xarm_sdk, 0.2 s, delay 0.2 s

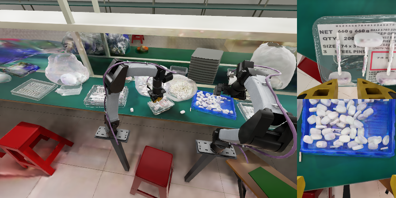R 238 -347 208, 47 -7 -88, -14 -99 0, 92. L 234 62 105, 3 0 -100, 60 -80 2, 16. Camera -344 25 692, 70 11 -70, 15 -99 0
right.set_servo_cartesian([238.1, -346.5, 207.6, 179.9, -28.6, -8.3])
right.set_gripper_position(843)
left.set_servo_cartesian([234.2, 61.7, 105.0, 179.0, -1.1, 37.1])
left.set_gripper_position(150)

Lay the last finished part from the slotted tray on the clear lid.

right.set_servo_cartesian([237.9, -346.5, 207.6, 179.8, -28.6, -8.2])
right.set_gripper_position(846)
left.set_servo_cartesian([223.2, 28.7, 187.8, 170.5, -18.4, 40.7])
left.set_gripper_position(850)
